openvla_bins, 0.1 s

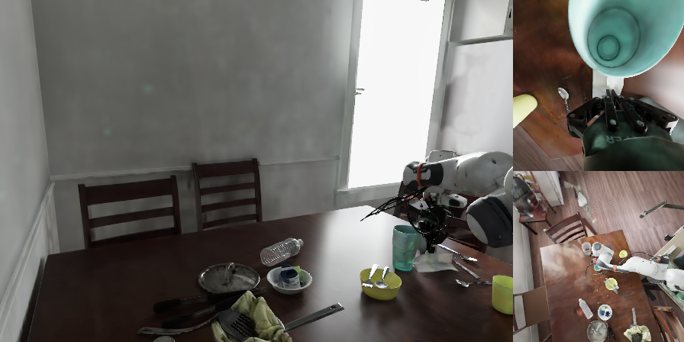R 610 274 1216, -3 98 18, -12 -18 98, 8. Camera 574, 3 -98 -21

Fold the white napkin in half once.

129 126 124 127 129 128 0
